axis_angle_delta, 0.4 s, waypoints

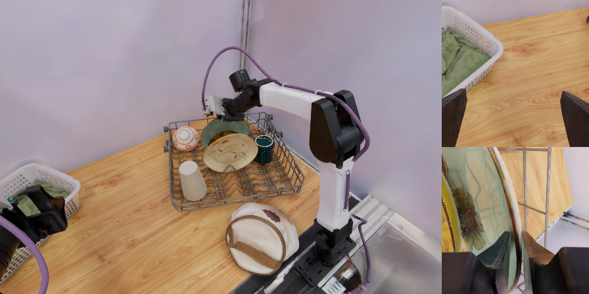R 519 -332 178, 68 17 -72, 72 -37 59, 9. L 359 251 304, 94 -29 -16, -29 -96 2, 84. Camera -47 89 684, 60 -41 -68, -57 -82 0

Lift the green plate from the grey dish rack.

right position: -1.7 0.7 5.8; rotation: -0.41 -0.91 0.01 7.0; gripper: 0.0
left position: 0.1 -0.9 -0.9; rotation: -0.78 0.58 -0.21 8.4; gripper: 4.6
